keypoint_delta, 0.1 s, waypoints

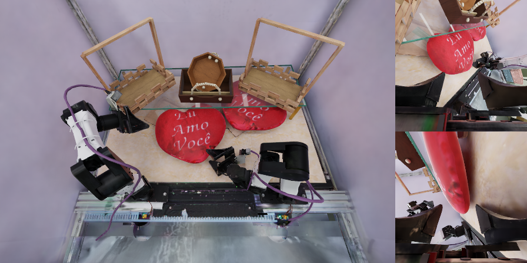R 34 804 303, -49 30 82, 14 95 -27, 88. L -257 616 378, 75 42 51, 65 -61 -46, 88. Camera 863, -3 88 48, 100 4 0

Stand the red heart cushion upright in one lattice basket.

R479505518498498500504506497 L500500501503497496498503500
